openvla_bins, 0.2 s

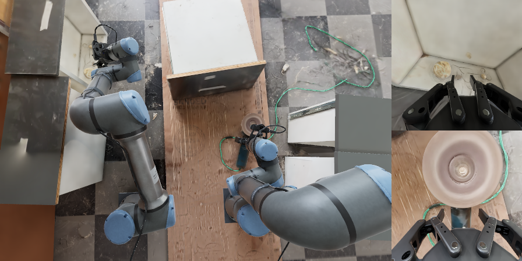R 274 58 1034, 2 -6 100, 97 25 0, 87. L -546 -384 1054, -83 0 56, -7 -99 -10, 42. Camera 1095, 2 -11 -99

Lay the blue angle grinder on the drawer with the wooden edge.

128 128 138 128 128 128 255 153 145 111 130 140 114 121
